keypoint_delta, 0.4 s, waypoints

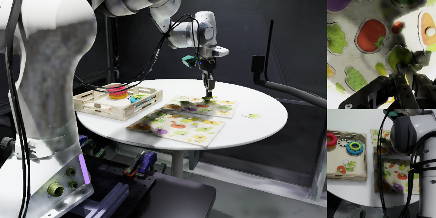R 204 330 1138, 10 99 0, -11 1 99, 12. Camera 371, 0 33 94, 100 0 0

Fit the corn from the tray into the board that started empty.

R503518504495501510497501486
